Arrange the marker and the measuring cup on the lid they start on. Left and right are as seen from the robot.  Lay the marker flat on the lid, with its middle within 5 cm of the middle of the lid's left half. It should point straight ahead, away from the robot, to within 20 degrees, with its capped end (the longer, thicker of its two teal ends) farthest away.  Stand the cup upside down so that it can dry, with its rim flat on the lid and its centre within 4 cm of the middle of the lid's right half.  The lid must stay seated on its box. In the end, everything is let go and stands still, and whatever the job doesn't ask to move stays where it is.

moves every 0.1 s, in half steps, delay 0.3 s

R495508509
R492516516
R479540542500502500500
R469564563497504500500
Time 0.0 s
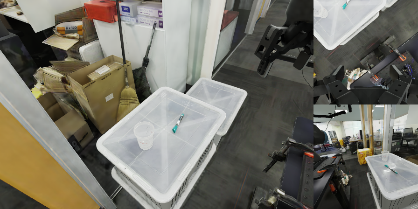C543 R565558331499600501597501524085

R454594594493512502500
R442618618489522504500
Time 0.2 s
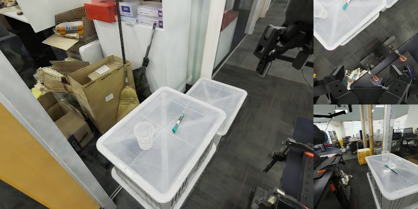C543 R565559332498600502597501524085

R432636636485532506500
R429646646479542506500
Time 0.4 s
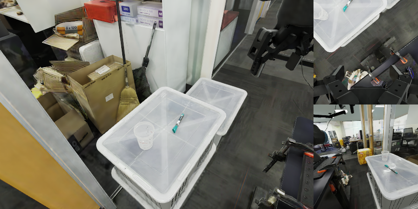C543 R563562336498600502597501524085

R425652651476548507491
R424654655474550507491
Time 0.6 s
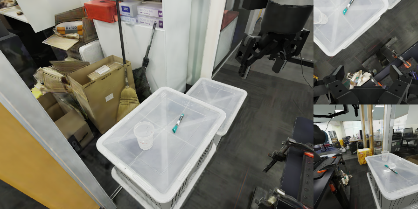C543 R559568343498600500598502520085

R423654657472552506482
R422656658472552506482
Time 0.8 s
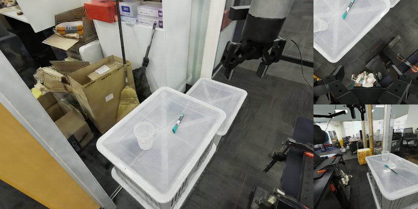C543 R555576351496600496599504512085

R423658657472554503482
R423660654472554503483
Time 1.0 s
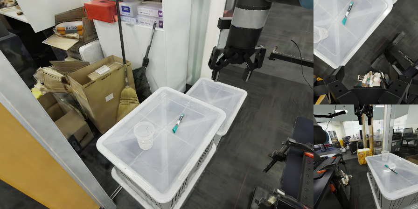C543 R550585361494599492600506501081

R425666651472554500485
R426670646470552499487
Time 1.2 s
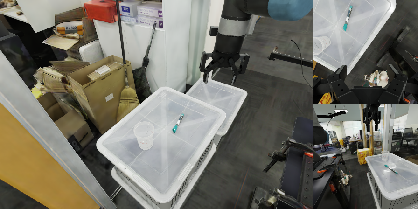C543 R546594370492599487599507490072

R431676640473548498492
R434682637473542498494
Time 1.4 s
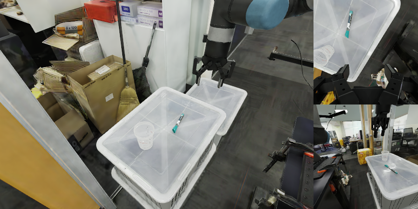C543 R541603380489598482597507479064

R441682625480532499500
R446680613486522499500
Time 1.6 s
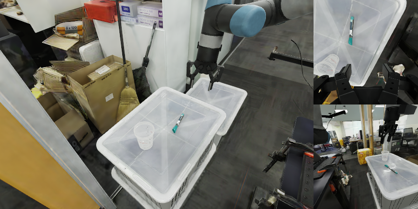C543 R536613389487597478595505468057

R458662589491514498500
R468644567494508498500
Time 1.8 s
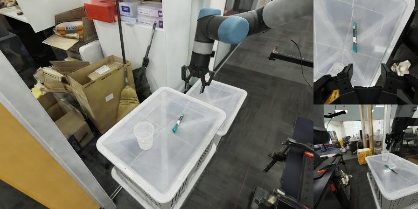C543 R532623397485595474591503459053

R480614543
R490590525
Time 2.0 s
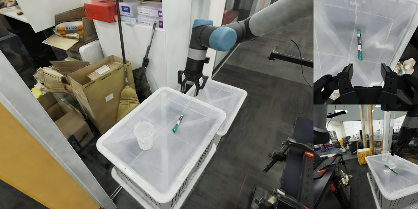C543 R529634404484594472589501454053

R495560512
R499538504
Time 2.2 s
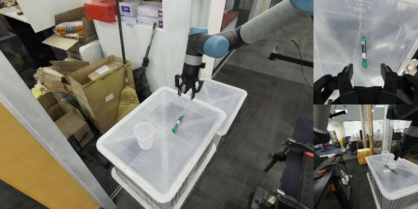C543 R526643409484594471588501453053

R500522500
R501512498
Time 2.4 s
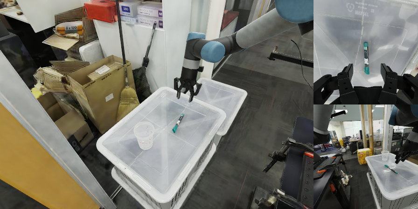C543 R526648411484594471588500452053

R501508498
hold
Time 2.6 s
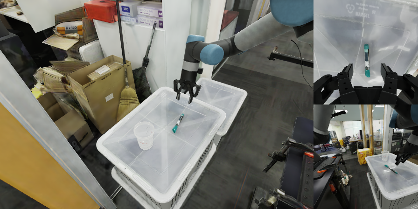C543 R525651411484594470588500452053

hold
hold
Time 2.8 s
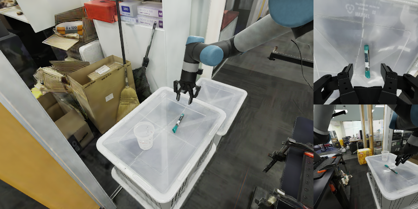C543 R525652411484594470588500452053

hold
hold
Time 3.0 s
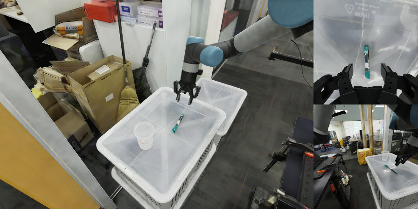C543 R525652411484594470588500452053

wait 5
R497508497
R495522493
R491554485502496501483
R486586476500492500483
R484602472500492500483
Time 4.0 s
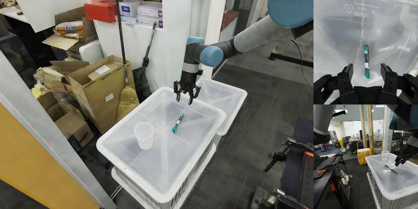C543 R526652411484594470588500452053

R483608468500492500490
R486596470500494500495
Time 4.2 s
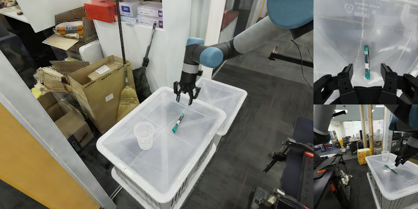C543 R525654411484594470588500452053

R489582473
R491564477
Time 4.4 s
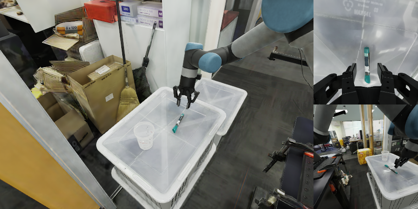C543 R524660409484594470588500453038

R494550482
R496534486
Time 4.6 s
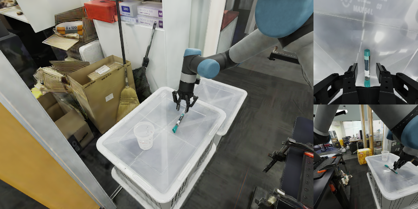C543 R523665408484594470589500454036

R498524490
R498516493
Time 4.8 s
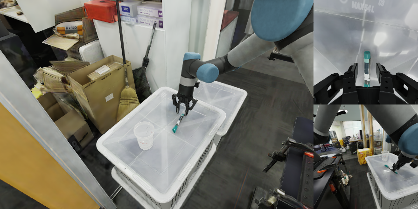C543 R523669407485594470589500455035

R498512493
R498510493500500500464
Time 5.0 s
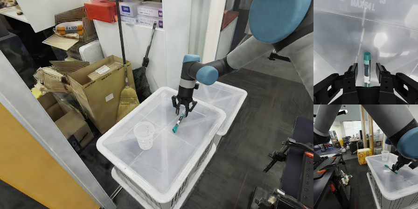C543 R523671406485594470589500455035

R498510496500500500464
R498506496500500500464
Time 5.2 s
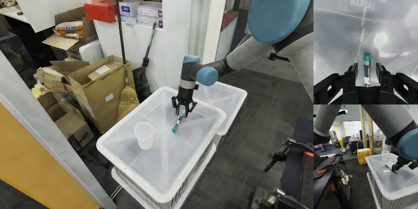C543 R522672406485594470589500455035

R500504497
R500492500500500500478
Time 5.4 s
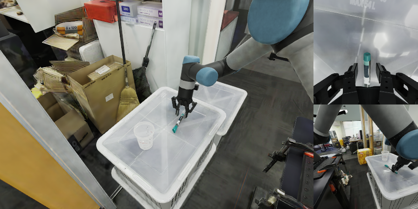C543 R522672405485594470589500455035

R503482503500500500486
R503462505498500499486
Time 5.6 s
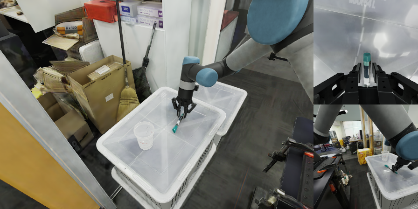C543 R522673405485594470589500455018

R505440509500500500486
R505434512
